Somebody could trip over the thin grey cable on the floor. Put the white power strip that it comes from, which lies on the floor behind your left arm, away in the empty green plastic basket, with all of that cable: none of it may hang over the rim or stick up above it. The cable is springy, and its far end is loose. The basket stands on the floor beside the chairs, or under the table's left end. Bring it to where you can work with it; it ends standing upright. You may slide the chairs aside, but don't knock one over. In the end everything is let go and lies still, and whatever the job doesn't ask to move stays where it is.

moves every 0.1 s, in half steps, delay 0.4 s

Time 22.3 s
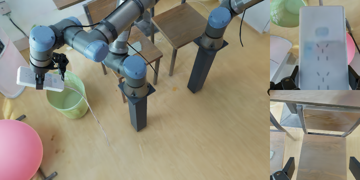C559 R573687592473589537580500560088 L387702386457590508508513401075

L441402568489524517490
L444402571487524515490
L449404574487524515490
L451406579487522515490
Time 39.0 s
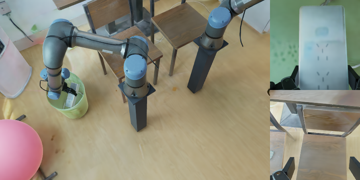C559 R573687592473589537580500560088 L367887468536593499415533542075

L496532505490486502490
L499522502493490502490
L496522502493490502490
L496526502493488502490
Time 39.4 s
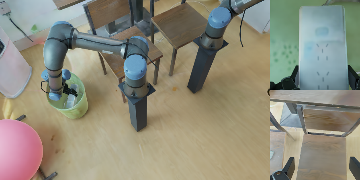C559 R573687592473589537580500560088 L366892468535594497412534532075

L495534503492484501490
L496532505490486502490
L496532505490486502490
L497524503493490502490
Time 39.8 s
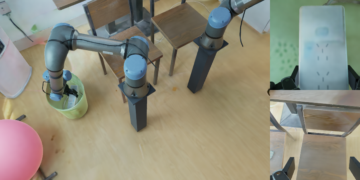C559 R573687592473589537580500560088 L365896468534594496409534525075

L496524502496488502490
L497526503493488502490
L496532505492486504490
L496532505490486502490
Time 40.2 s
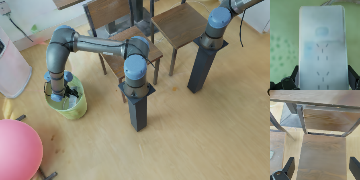C559 R573687592473589537580500560088 L365902469534594494407534515075

L496532505492486504490
L497524503493490502490
L499522504495490503490
L498524506493490502490
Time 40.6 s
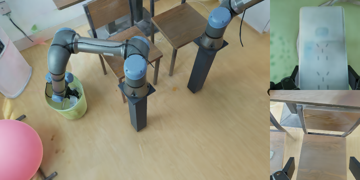C559 R573687592473589537580500560088 L364907470533594493406533506075

L498528506493488502490
L496526505493490502490
L497522503495490503490
L496520505495492503490
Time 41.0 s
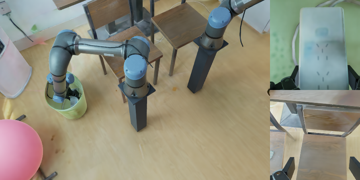C559 R573687592473589537580500560088 L363912470532594491405531496075

L497518503496492502490
L497514503494494501490
L500512503496494502490
L499512504496496502490
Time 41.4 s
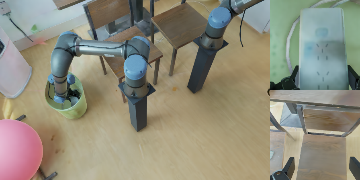C559 R573687592473589537580500560088 L363916471531595489405529490075

L499512504497496500490
L500512503497496500490
L499510502497496500490
L499510502496496502490
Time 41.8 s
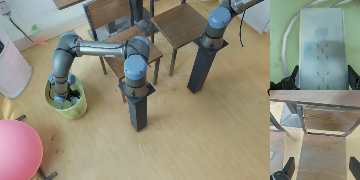C559 R573687592473589537580500560088 L362918472530595488405528486075

L499508502
L500506503499496502490
L499506502
L499506502499496502490
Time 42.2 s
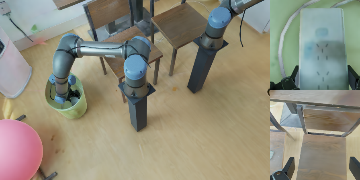C559 R573687592473589537580500560088 L362921472530594487405528483075

L500504500
L500504500
L500504503
L499506502497498500490
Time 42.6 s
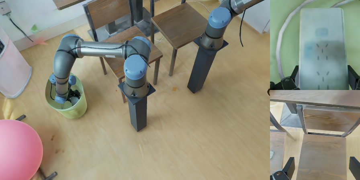C559 R573687592473589537580500560088 L362922472530595487406527481075

L499506502
L499506502
L500504503499498502490
L502504501
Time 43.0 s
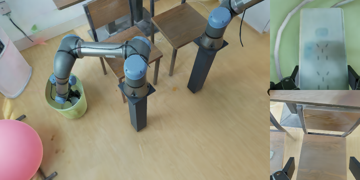C559 R573687592473589537580500560088 L362922473530595487406527480075

L502504501
L502506501498498499490
L500504500
L500504500
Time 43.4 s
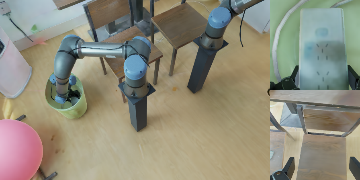C559 R573687592473589537580500560088 L361923473529595486406526478075

hold
hold
hold
L500498500499500502514
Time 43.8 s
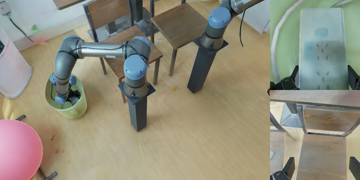C559 R573687592473589537580500560088 L361924473530595486406526477075

L500498500499500502513
L502498501500500500513
L499496502500500500510
L496496502
L497496500
